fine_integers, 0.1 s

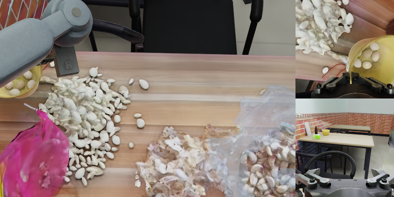R 423 -323 310, 93 28 -24, 29 -96 2, 103. L 598 407 129, 18 48 -86, -50 80 34, 5. Camera 105 50 945, 46 6 -88, 13 -99 0
42276,-32340,30978,-23241,-3673,-18200,10320,59760,40731,12923,-6637,26907,6321,496

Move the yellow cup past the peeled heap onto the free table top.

42276,-32340,30978,-23241,-3673,-18200,10320,59982,34422,13235,-5283,27028,6080,0
